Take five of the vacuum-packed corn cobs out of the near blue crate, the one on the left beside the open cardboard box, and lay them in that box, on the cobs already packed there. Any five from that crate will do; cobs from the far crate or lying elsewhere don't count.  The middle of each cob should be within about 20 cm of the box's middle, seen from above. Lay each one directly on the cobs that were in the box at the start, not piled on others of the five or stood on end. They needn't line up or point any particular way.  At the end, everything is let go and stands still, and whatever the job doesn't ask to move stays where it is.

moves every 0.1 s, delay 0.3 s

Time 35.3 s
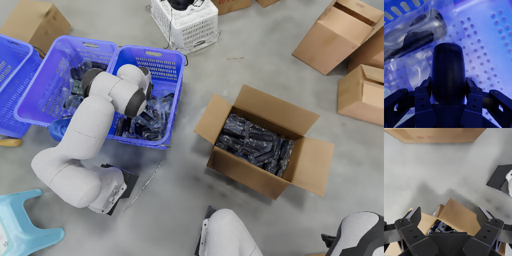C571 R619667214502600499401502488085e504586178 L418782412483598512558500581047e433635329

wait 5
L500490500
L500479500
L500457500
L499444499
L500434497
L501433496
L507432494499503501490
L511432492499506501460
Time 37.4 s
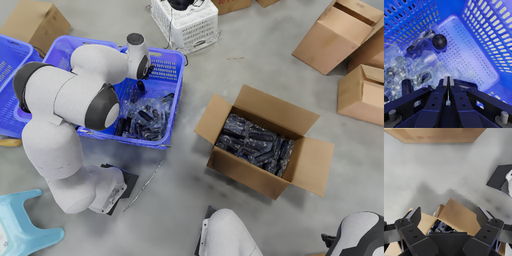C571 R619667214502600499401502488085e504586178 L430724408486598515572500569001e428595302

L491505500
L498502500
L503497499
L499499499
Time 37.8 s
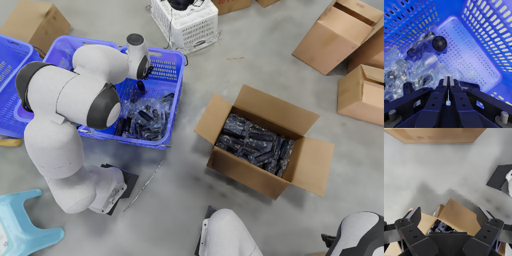C571 R619667214502600499401502488085e504586178 L431723408487598515575500567001e428595303

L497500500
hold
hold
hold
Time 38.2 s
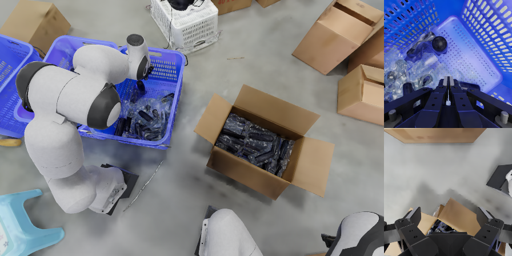C571 R619667214502600499401502488085e504586178 L431723408487598515575500567001e428595303

L499502501500508502514
L497504501500516505506
L495508501500525508515
L493511502499531510510
L493512502498535512521
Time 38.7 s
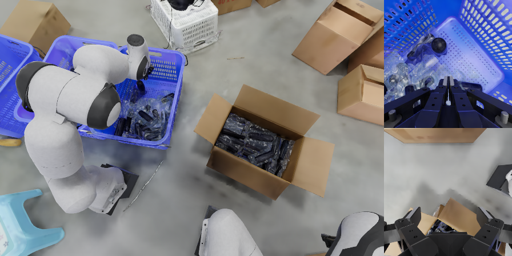C571 R619667214502600499401502488085e504586178 L431723408486598516580502560004e428596303

L493512503497537514515
L494512502496538515520
L495513502496538515512
L494514502495537516523
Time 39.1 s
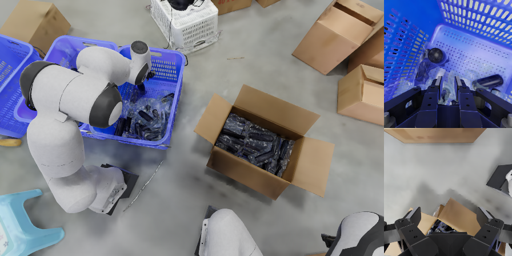C571 R619667214502600499401502488085e504586178 L428727408479595522597518516024e429597305

L494514501494537517515
L494513501493536518523
L495511502493536518517
L495512502492536520518
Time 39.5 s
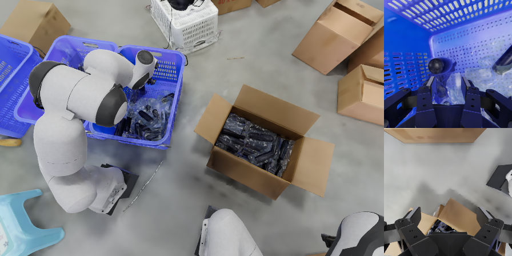C571 R619667214502600499401502488085e504586178 L426732409471591528583539460043e431600306

L496513502492535520510
L497513502491534521509
L497512502490534521500
L496512502489532522500
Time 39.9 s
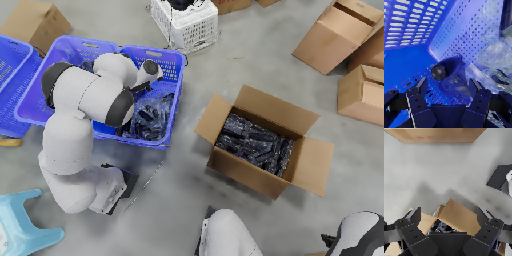C571 R619667214502600499401502488085e504586178 L424738409464586535536548420068e435604308

L497512502489532523500
L497512503488531524500
L497512503487531524500
L496510504488525520500
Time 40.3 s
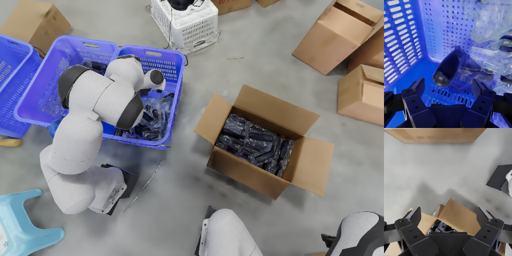C571 R619667214502600499401502488085e504586178 L423743409456580541477535409073e440609309

L496509504491519516500
L497505504496510509500
L499504504500502504500
L499501502
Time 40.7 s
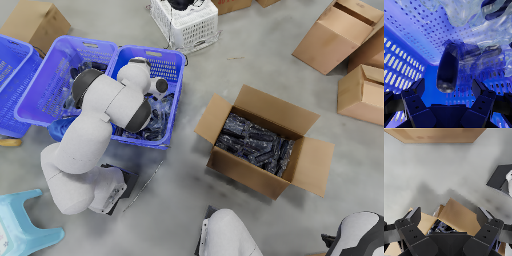C571 R619667214502600499401502488085e504586178 L422748409450573547435505424073e445615310

hold
hold
hold
L494509505
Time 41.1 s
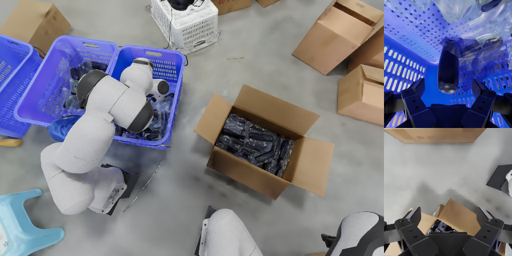C571 R619667214502600499401502488085e504586178 L421749410448571548431499427073e446617311

L487517511
L482525518501500499500
L482525520
L486520517
L489517514
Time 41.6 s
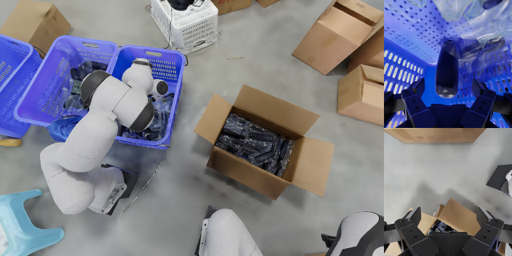C571 R619667214502600499401502488085e504586178 L418753413448571548432499427073e446621313

L494512509
L496509507
L499504503500500499460
L500501502500500499460
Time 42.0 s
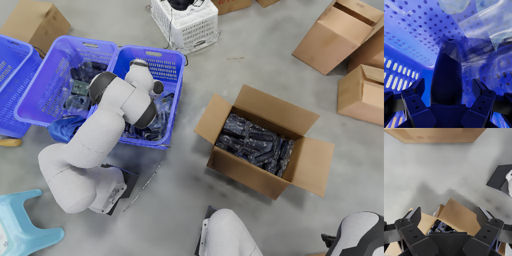C571 R619667214502600499401502488085e504586178 L411761418448571548432500427073e445630319

L500500500500500500460
L500500500500501500460
L501500500500501500460
L500500500500500500460
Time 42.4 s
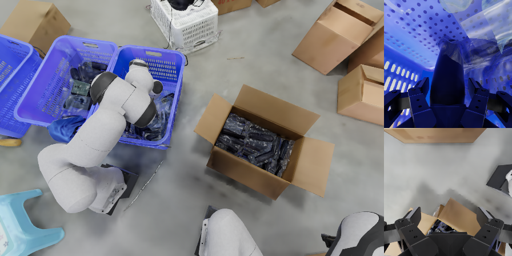C571 R619667214502600499401502488085e504586178 L411763420449571548432501427056e445632320

L500500500500500500460
L500500500500500500460
hold
hold
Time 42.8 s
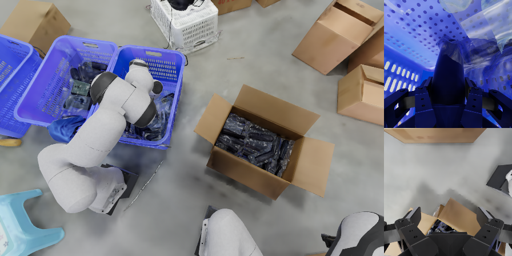C571 R619667214502600499401502488085e504586178 L411763420449571549431501427046e445632320

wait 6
L500489500
L500477500
L501456499
L501445498
L505436494499499500490
L508433492498498499490
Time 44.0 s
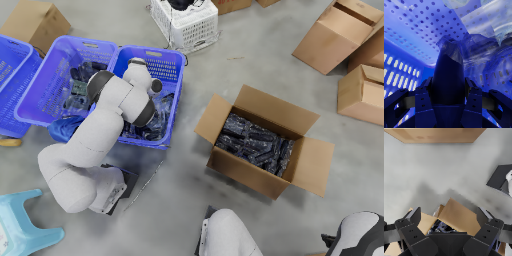C571 R619667214502600499401502488085e504586178 L411757420449571549431501427046e443627318

L516433487496496497490
L520436484495496495490
L528443478493494494490
L532446476493493493490
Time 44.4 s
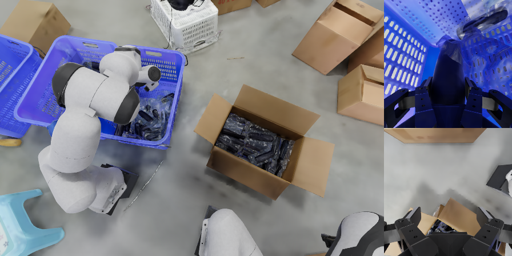C571 R619667214502600499401502488085e504586178 L414731419450572547433501426046e435606310

L539452472492492492490
L543456471492492490490
L547463468492492490490
L550467467493492490490
